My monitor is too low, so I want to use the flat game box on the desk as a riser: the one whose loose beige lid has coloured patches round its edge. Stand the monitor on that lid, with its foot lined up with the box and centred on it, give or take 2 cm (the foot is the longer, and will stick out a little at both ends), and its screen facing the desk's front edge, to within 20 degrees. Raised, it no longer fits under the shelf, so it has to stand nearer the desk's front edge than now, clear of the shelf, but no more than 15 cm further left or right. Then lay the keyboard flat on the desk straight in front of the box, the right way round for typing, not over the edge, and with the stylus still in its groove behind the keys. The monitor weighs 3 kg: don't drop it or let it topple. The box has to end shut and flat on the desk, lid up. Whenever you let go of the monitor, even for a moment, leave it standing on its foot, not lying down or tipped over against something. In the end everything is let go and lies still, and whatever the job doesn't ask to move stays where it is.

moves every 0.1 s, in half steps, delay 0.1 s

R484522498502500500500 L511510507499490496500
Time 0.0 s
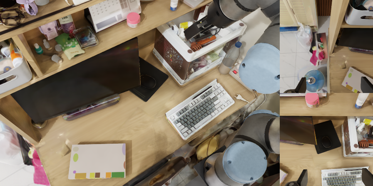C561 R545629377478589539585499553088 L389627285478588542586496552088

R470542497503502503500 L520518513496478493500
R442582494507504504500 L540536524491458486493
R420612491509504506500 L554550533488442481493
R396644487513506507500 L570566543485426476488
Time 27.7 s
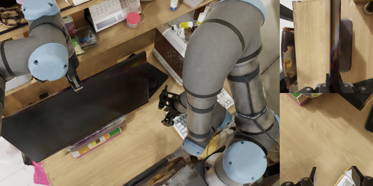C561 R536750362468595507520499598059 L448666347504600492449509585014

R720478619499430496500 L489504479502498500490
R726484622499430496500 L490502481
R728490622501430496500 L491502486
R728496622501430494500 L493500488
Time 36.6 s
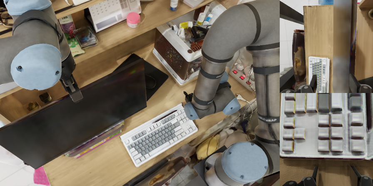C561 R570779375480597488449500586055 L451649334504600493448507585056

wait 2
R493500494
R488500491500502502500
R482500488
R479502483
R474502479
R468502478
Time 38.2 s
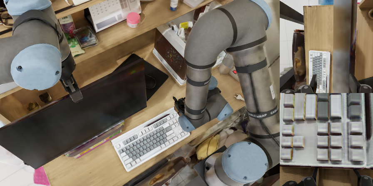C561 R555779367479597489449499586055 L451649334504600493448507585056

R432502457
R430502457
R432500457
R432500457
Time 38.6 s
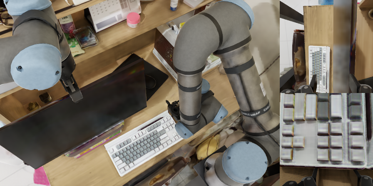C561 R546779362479597488448500585055 L451649334504600493448507585056

R432500457
R432500457
R433500455
R433500455
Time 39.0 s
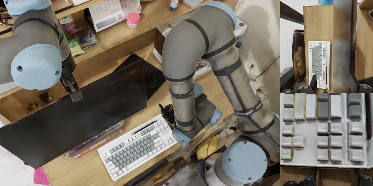C561 R537779357479597488448500585055 L451649334504600493448507585056

R435500454
R435500454
R435502454
R435502454
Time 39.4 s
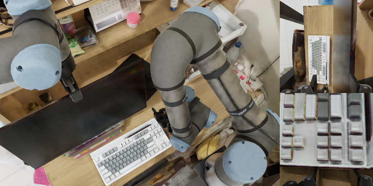C561 R530779352479597488448500585055 L451649334504600493448507585056

R437502454
R500500500
hold
R515500508
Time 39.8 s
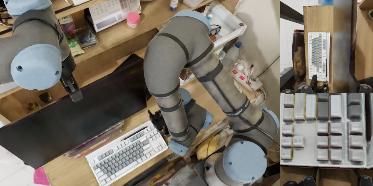C561 R527779350479597488448500585055 L451649334504600493448507585056

R514500510
R507498506
R503498503
hold
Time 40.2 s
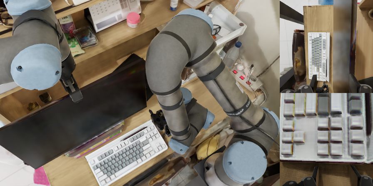C561 R528779351480597487448500585055 L451649334504600493448507585056

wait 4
R495504497
R489508493502502500500
R484508490
R480508487
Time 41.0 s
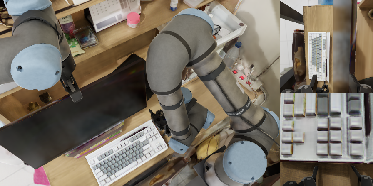C561 R528779351479597488448500585055 L451649334504600493448507585056

R475506484
R470504478
R465502475
R459500474
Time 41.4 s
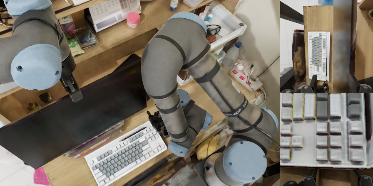C561 R524780349479597488448499586055 L451649334504600493448507585056

R458500471
R456498471
R454498470
R453498472
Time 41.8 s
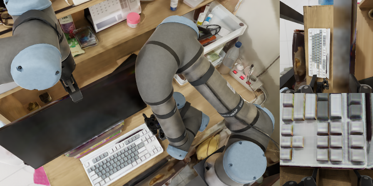C561 R520779346479597488449499586055 L451649334504600493448507585056

R451498472
R451498472
R451498472
R451498472
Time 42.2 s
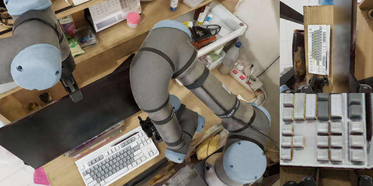C561 R514779343480597488449500586055 L451649334504600493448507585056

R449498471
R449498471
R453498474
R457498475
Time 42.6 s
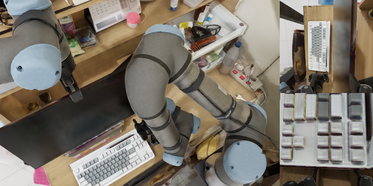C561 R508779339479597488449499586055 L451649334503600493448507585056

R485488492
R511480507
R543450517
R569424521
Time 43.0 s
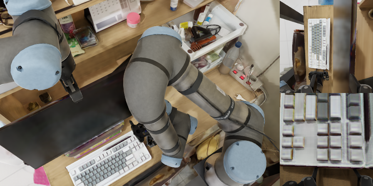C561 R507777339479597488448499586055 L451649334504600493448507585056

R584402520
R590390520
R583398516
R573410513
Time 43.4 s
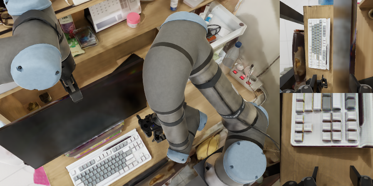C561 R516765341479597488448499586055 L451649334503600493448507585056

R553438509
R534460504
R520480501
R510490500
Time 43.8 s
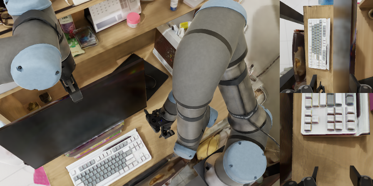C561 R522758342479597488448499586055 L451649334503600493448507585056

R506496499
hold
hold
hold
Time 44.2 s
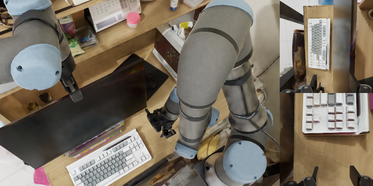C561 R523757342479597488448499586055 L451649334503600493448507585056

hold
hold
hold
hold
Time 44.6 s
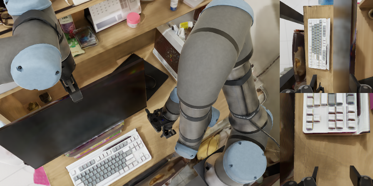C561 R523757342479597488448499586055 L451649334503600493448507585056

hold
hold
hold
hold
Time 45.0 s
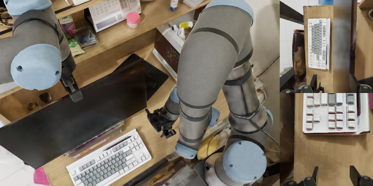C561 R523758342479597488448499586055 L451649334503600493448507585056

hold
hold
hold
hold
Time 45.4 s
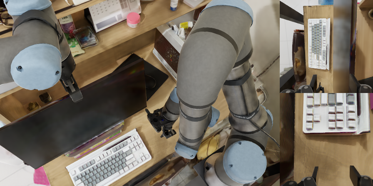C561 R523758342479597488449499586055 L451649334503600493448507585056

done
